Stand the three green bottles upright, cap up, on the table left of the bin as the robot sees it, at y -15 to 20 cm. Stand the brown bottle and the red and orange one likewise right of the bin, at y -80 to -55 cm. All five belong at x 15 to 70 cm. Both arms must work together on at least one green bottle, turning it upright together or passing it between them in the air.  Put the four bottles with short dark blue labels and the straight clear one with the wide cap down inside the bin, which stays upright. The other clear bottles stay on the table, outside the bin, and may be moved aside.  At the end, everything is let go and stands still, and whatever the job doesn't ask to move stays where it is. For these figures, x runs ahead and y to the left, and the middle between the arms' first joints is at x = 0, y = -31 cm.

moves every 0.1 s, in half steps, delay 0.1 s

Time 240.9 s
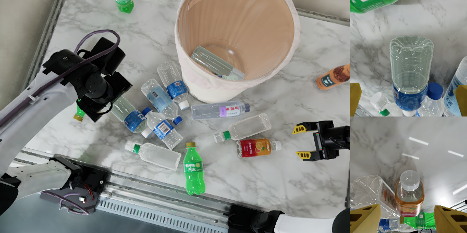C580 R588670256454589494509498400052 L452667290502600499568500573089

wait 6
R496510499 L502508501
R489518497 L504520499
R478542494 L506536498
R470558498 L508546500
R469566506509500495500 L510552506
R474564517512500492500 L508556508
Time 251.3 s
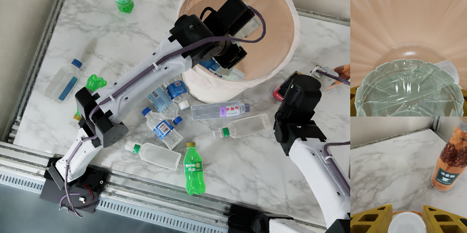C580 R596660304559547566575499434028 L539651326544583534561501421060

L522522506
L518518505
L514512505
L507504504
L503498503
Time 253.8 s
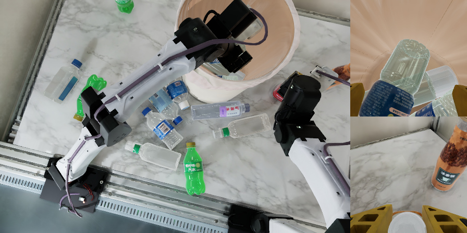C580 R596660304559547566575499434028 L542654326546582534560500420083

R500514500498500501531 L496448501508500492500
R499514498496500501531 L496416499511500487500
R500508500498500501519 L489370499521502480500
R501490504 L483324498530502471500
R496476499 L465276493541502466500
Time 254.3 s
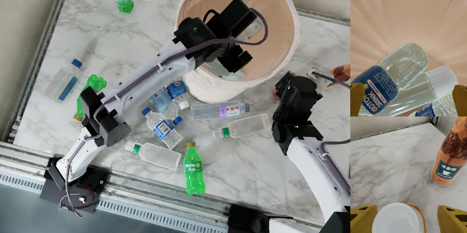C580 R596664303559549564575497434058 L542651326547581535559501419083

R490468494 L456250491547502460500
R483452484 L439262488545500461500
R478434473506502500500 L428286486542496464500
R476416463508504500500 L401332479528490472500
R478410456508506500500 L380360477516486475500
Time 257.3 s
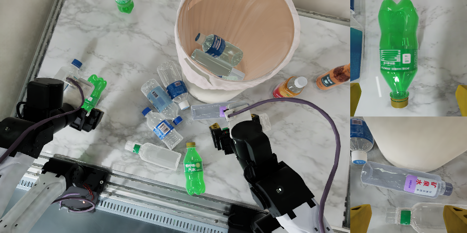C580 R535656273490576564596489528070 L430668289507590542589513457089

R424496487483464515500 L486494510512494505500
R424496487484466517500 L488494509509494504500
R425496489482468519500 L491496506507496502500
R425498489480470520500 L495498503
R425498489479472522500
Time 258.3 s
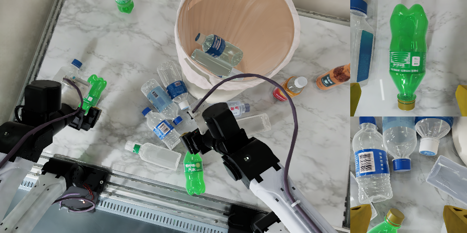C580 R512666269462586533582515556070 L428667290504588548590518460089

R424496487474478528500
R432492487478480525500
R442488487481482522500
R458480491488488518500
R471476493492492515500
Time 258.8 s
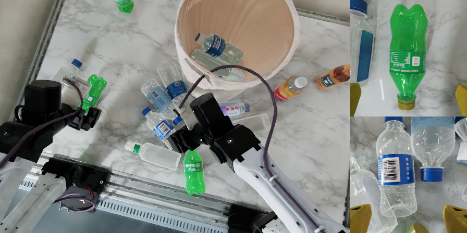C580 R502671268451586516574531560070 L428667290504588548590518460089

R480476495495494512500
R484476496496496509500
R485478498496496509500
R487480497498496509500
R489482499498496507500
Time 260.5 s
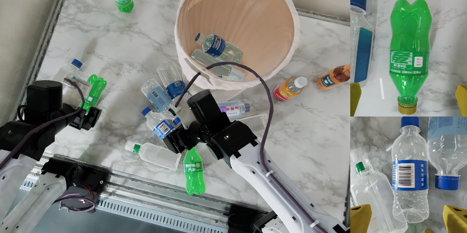C580 R498670267446583511569537562070 L427672291502588547590518461089

R473584493 L500574539508506498500
R474566495 L505552540512508497500
R473550501507502504500 L509538541515508496500
R481538505507504502500 L510522537515506494500
R486534504507506502500 L508518531513506494500
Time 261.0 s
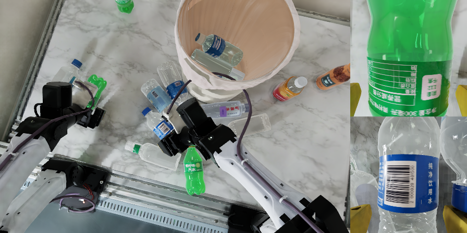C580 R493684265446584508567538564070 L425688294501590544590518460089

R492526502504506501500 L507512519507504496493
R498520501504506499500 L508512506503504497493
R501516502503506497500 L505512497499504498489
R502514501503506497500 L505512495498504499493
R504514501503506497494 L504510493498504501489
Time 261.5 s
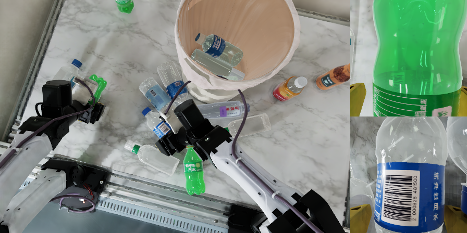C580 R491686265444582509566538565070 L426688298503587549590519461078

R506514500501506498494 L504510493496504501492
R506512500501504496480 L502508493496504501477
R504504501501504498483 L502506493496502501480
R502500501501502498491 L502502493498502501490
R504498501499502498494 L502500493498500501494
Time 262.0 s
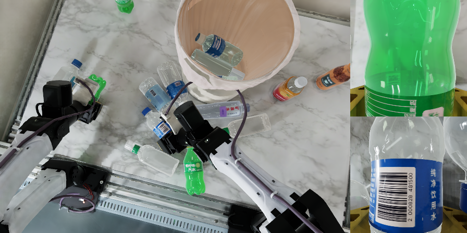C580 R491687265445583511568537564055 L426689298504587548590519460057

R506486500499500498494 L500492494498500501494
R509472502499500498494 L500482492498500501494
R511442503499500498504 L501462489498500501504
R516412504 L503440489
R515388508500502500500 L501422502497502505500
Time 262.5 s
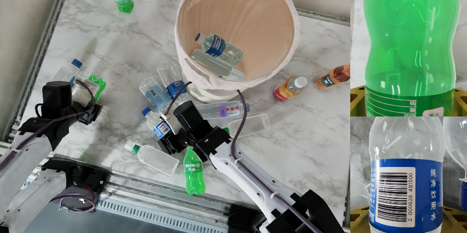C580 R492686265446584509568537563054 L426688296504588547589518459056

R512372513501502502500 L501410518498506509500
R513390511 L499420527496512518500
R518416504 L493436529492516525500
R519448493 L491460521490516525500
R516460491 L488468516492512523500
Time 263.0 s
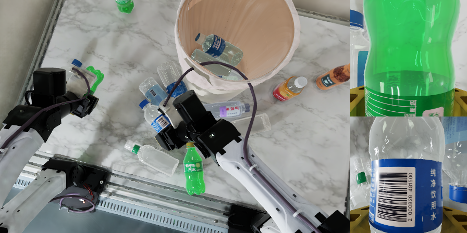C580 R492671267447584510569537562054 L427676300502589545586522453056

R512460497 L490474509496508516500
R507458502 L491474506499504511500
R505456505505498505500 L495476505502502508500
R504456507505498505500 L496476507503500505500
R504460507505498505500 L496474509503498505500
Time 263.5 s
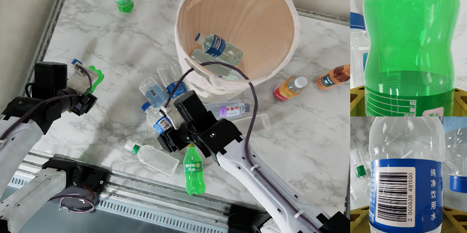C580 R493671266448585508570537561054 L426676301498591541582525448056

R501472502505498505500 L496474509503498505500
R501490496 L498478509
R498502494 L497488505
R498508494 L498496499
R499508496
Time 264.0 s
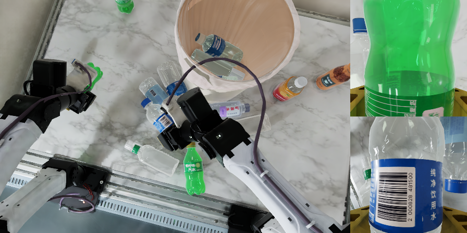C580 R494666267446584511569536562054 L425673302496590542581528448056

R499506496
R499506496 L501496504
R499508496 L501496504
R499508498 L501498504
R499508498
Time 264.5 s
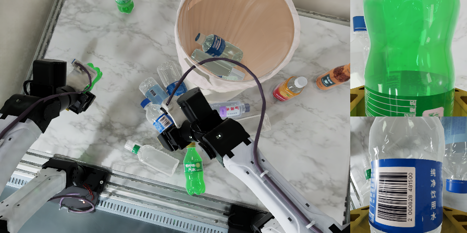C580 R493666267446584510569537562054 L425673302496591542581528449056

R499508498
R499508498
R499508498
R500506500
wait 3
R501490504 L500496508499504504500
R501480504498502501500 L498494517498508509500
R506446507 L494488539494518522500
R511414509497504503500 L489486553487526535500
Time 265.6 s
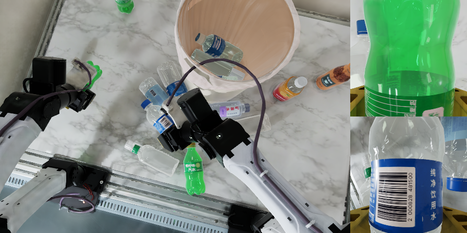C580 R494666266446584509569537562054 L425671304495590542581529448056

R517370516500506506500 L483482575479540551500
R526350512500508508500 L477478585472548566500
R532344502502508508500 L471478591466556575500
R535346493506506507500 L466480588460558583500
R539350490512506505500 L461484585455560587500
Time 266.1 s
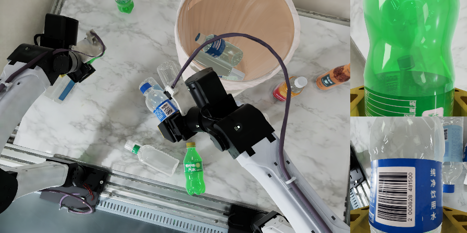C580 R495644273443581514570539560054 L424666325477590538555544429056

R541354491516504506500 L460484581452560590500
R545358496528502503500 L459486577448558593500
R549362503535502501500 L457484578445558594500
R551368513546498494500 L457486578443554596500
R556374524557496489500 L457488580442552599500
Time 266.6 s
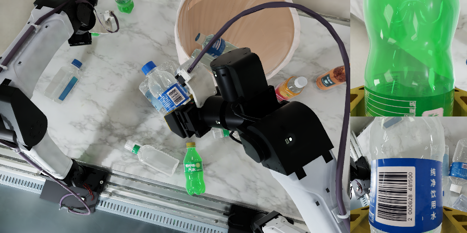C580 R500619275439575526569534564054 L421660349448578536506545411056

R562390539563494479500 L459496571441544597500
R563406549567492472500 L464502566442538592500
R564418559569492465500 L467518546449528580500
R560436569568490459500 L471530531454522568500
R562456585565490449500 L477542506464514549500
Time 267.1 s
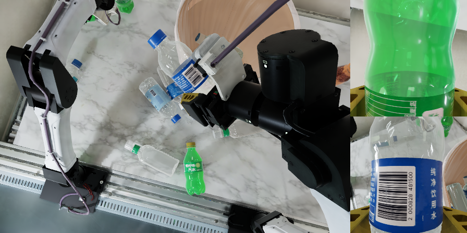C580 R508600283443566548566502575054 L416660368425555536470520407056

R563464601565490441500 L485550498476508533500
R569478618563492433500 L490548494483506523500
R574486627560494430500 L492552492486504518500
R579504632549498429500 L494542491486502516500
R582514635541502431500 L494532491487502514500
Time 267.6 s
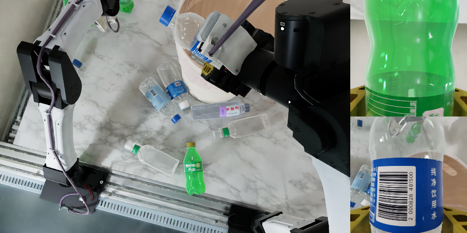C580 R519599301459566564551459575054 L415666368420549535464508407056

R582538627525506437500 L494528491487502514500
R581556617514512444500 L494528491487502514500
R572570590501512456500 L493528489487502514500
R562580568492512463500 L492528488485502514500
R551582542484508471500 L494528487487502512500
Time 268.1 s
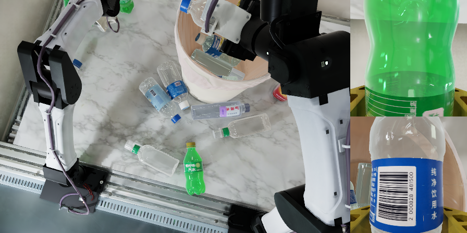C580 R531614321481573566535442574054 L414666369420548535464507407056

R544590523476506473500 L495522491490500509500
R536602505469504477500 L498510494495500505500
R532612496465504476500
R525616485463502479500 L500494500
R521624480459500480500 L500494500
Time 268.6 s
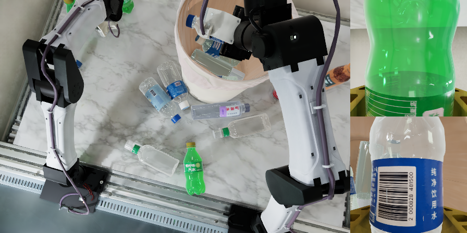C580 R534634325490585553528452583054 L414670368417545533463501407056

R512620476460498484500 L500496500
R504614478463496487500 L500496500
R505598482470498487500 L500496500
R507582488476500488500 L500496500
R509564489481500491500
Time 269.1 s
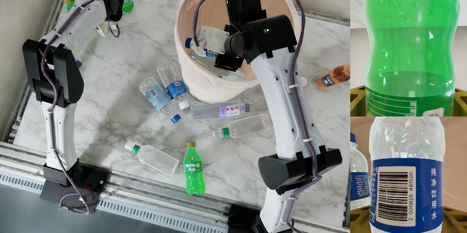C580 R535653323494594535525467591054 L414670367417545533463501407056

R509556489483500490500
R509540489485500492500
R510530491490502492500
R510522491492502492500 L500496500
R510514491494500493500 L500496500
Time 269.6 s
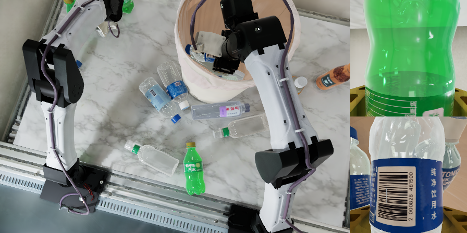C580 R535659323496595530524472593054 L414670367417545533463501407056

R510514491494500493500 L500496500
R510514491494500493500 L500496500
R509510494494502493500 L501494502
R509510494495502495500 L501494502
R507508496495500495500 L501494502
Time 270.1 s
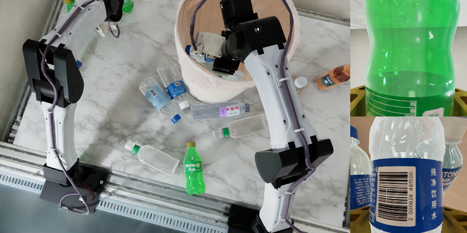C580 R535660322496596529524473593054 L414670367417545533463501407056

R506502498 L501496502
R505494503 L501494502
R503492503 L501496502
R502492506 L501496502
R499496504 L501496502
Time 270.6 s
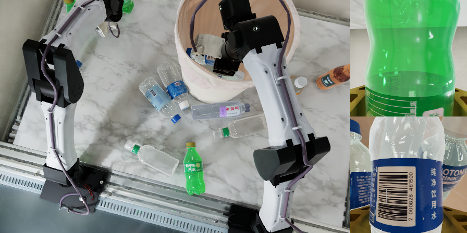C580 R536661322498597526523475594054 L414670367417545533463501407056

R499498502 L501496502
L501496502
L501496502
L501496502
L501496502
L501496502
L501496502
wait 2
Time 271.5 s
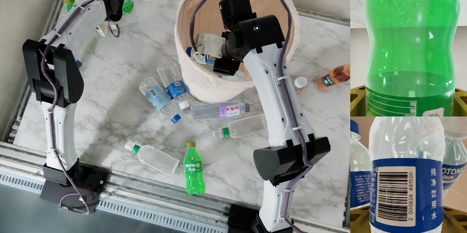C580 R536661322498596527523474594054 L414670368417545534463501407056

hold
hold
R499500498500500500524 L500504500
R499500498500500500524 L499510498
R499500498500500500515 L500512500
R500496500 L499514498
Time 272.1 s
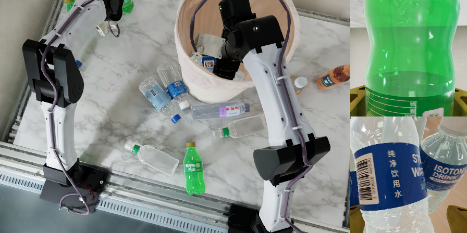C580 R536662321498597526523475594077 L414669368417545534463501407056

R499484502504500501500 L499516498
R499472502507500502500 L499516496
R499440504516500504500 L499516496496500499534
R497408505525500508500 L499516496496500499534
R493364512539500512500 L499514496496500499520
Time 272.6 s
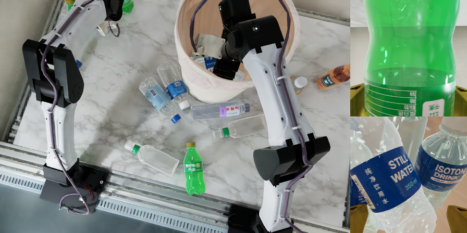C580 R536661321498597526523475594077 L414669368417545534463502407079

R489322520552498515500 L499514498
R483298523562498521500 L507506494
R482288524566500522500 L512500492
R478284516567506527500 L531480483
R473280509569510533500 L546462477
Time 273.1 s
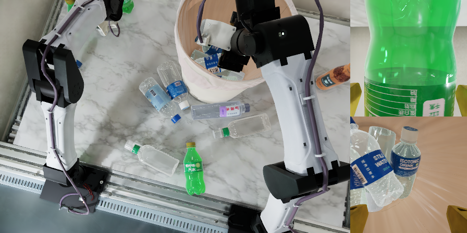C580 R536638323493588548525456586077 L414669368418545534463503407089

R472284489561522543500 L562446469494500502500
R473288470555530551500 L564444460489500505500
R477320444540536557500 L567456455493500496500
R478346427529540563500 L566476453494498487500
R481386398515546562505 L570498446492502469500
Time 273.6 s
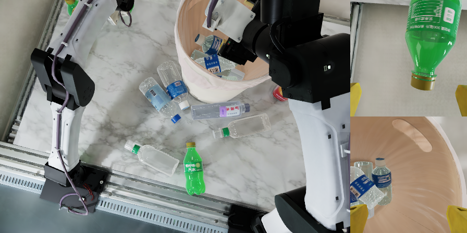C580 R531608318485570570547443568077 L429651366421546541462515409089

R482420379502550562505 L578506444492506455500
R483462368488554557510 L586526419474514441500
R490490364480556555508 L593514398467522430500
R497526366470560550500 L595510383461530424484
R500548371465562547500 L595520377458536420484
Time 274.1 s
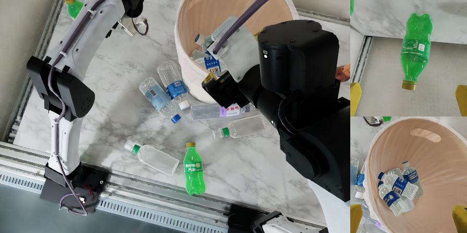C580 R525602293482570569577466555089 L444653354441570540460517410086

R498564378461564541500 L597538374456544421491
R497574383461564540500 L599552374456550423500
R496584387464562535500 L602556373460554422500
R497590389465560532500 L604550372466558420500
R494594394468556527500 L603542377472558420500
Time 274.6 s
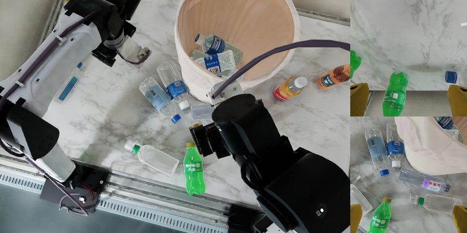C580 R522622267488586550594494533089 L455660327484595525446513417074

R491598397471550524500 L600534380479560421500
R486604400475540521500 L593524398486554427500
R479606406477532523500 L584518413491548434500
R471598415484524527500 L571506439496538445500
R466592420487516528500 L558500455498530455500
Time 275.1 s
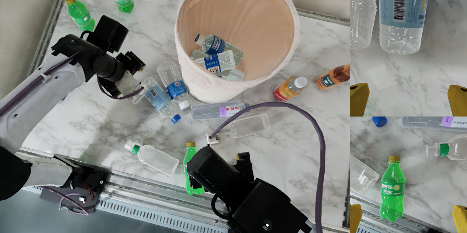C580 R523648244495595530599501513089 L466669306525596511431525432074

R464572435489510530500 L545494473499520467500
R463558448491506529500 L533490483498514478500
R464534468497506528500 L525490487498510484500
R467520478499504525500 L519492487496508486500
R471500491501504520500 L517494487497508488500
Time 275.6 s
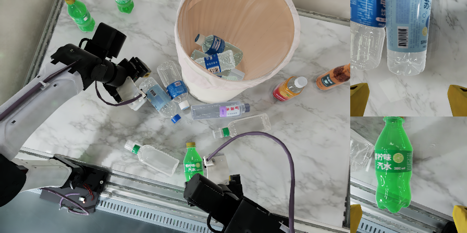C580 R521665230490597521599508510089 L471669303536593509429533438074

R475490499503504518500 L517494487497508488500
R480486501502504516500 L513494488497506490500
R484486500502502514500 L509496489498504492500
R487488499501502512500 L504500491
R488488501501502510500 L503500495
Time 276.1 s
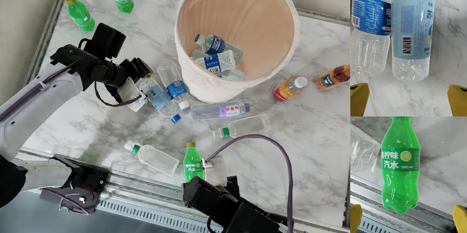C580 R519666229485597521599513510089 L473668302541591507429536439074

R490490501500502508500 L499502498
R494494500
R496496501
R499496502
hold
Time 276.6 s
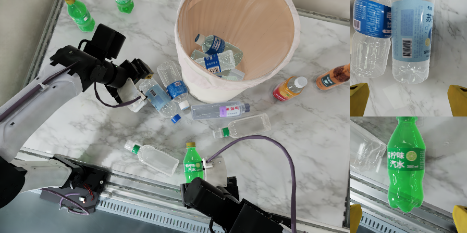C580 R517665229482596521598517509089 L473668301542590506429537440074

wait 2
R496510499 L502510501
R492520500502502499500 L507520502501502502500
R490538501 L516546506
R487554499 L524570512499502504500
R486562504501504498500 L527588517
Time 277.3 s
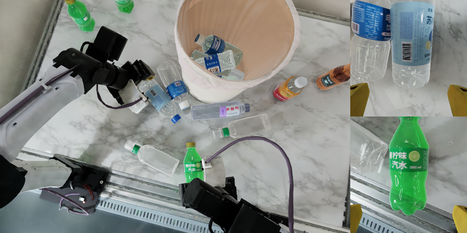C580 R516668229480596522598518508089 L474670301543590507429538441074

R483562507 L529596521495498505500
R484560510 L523584523
R482558511 L519570524
R485556512 L514558521501494502500
R485556512 L510552516499494504500
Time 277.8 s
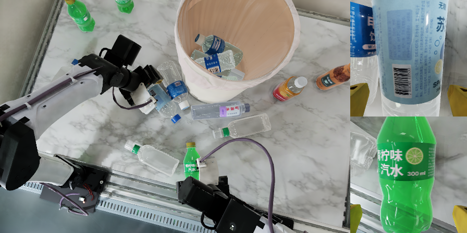C580 R514679228481596521598518507089 L480683303543590505427537443074

R489546511 L505542511497494505500
R490540509 L500534508497494505500
R494526508506500498493 L495528505496494507495
R497518505505500497493 L492528502496494507495
R501512504503500495489 L492528502496494507495
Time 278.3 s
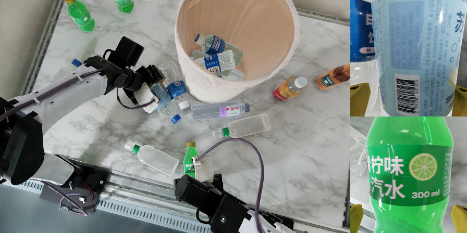C580 R512686229480596522598519507085 L481686304544590506428539443070

R505512503502502493492 L492528502494494508500
R509512504502502493489 L492524500496496507482
R509512504502502493493 L492514500497496505483
R509508504502500493477 L494504502499498504491
R509506502503500495481 L492502500499498504494
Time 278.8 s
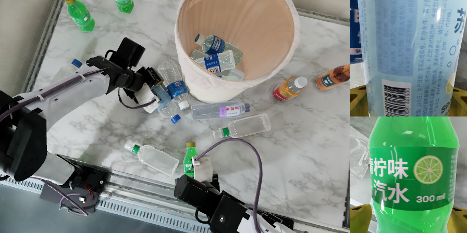C580 R512686230480595522598519507065 L481688304543590505428537441057

R506500500501500496490 L491490498499498504494
R506498498501500498493 L489480499499498504494
R506486498499500498493 L487454499499500504504
R506474498499500498493 L487430497
R508448498 L467422501495490505500
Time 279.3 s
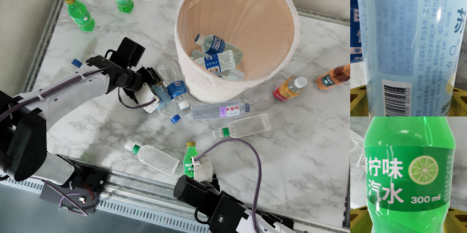C580 R512687230481595523598518507057 L481687304542591504428536441056

R506422498 L449420503491482506500
R495404518503504518490 L431432504486472510500
R489404534506506531490 L417448506481466513500
R487424543507504540490 L427458499483470513500
R477436544506496544490 L443460495486476510500
